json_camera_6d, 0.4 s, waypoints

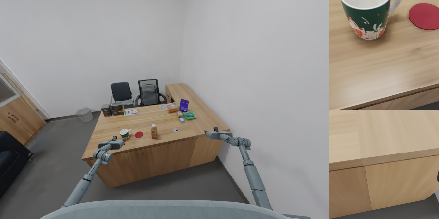R 408 198 923, 0 2 100, 100 -3 0, 88. L -394 270 917, 1 3 100, 100 -2 -1, 88. Base. Camera 908, 0 -81 -58
{"right": {"position": [0.408, 0.198, 0.923], "rotation": [-0.026, -0.999, 0.024, 1.000, -0.026, 0.002], "gripper": 0.088}, "left": {"position": [-0.394, 0.270, 0.917], "rotation": [-0.022, -0.999, 0.032, 1.000, -0.022, -0.007], "gripper": 0.088}, "base": [0.000, 0.000, 0.000]}

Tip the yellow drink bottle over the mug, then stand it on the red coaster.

{"right": {"position": [0.408, 0.198, 0.923], "rotation": [-0.026, -0.999, 0.024, 1.000, -0.026, 0.002], "gripper": 0.088}, "left": {"position": [-0.394, 0.270, 0.917], "rotation": [-0.022, -0.999, 0.032, 1.000, -0.022, -0.007], "gripper": 0.088}, "base": [0.021, 0.000, -0.011]}
